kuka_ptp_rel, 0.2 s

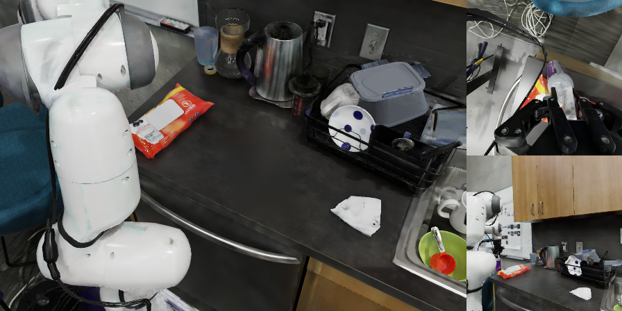R joints 28 13 21 -108 -7 120 123, 415 445 298, 1 0 -100, 95 32 1, 26. Camera -189 -351 1014, 58 35 -74, 52 -85 0

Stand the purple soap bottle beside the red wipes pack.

PTP_REL {A1 -0.01, A2 -0.63, A3 0.04, A4 1.24, A5 0.33, A6 -1.84, A7 -0.25}
GRIP(0.0)
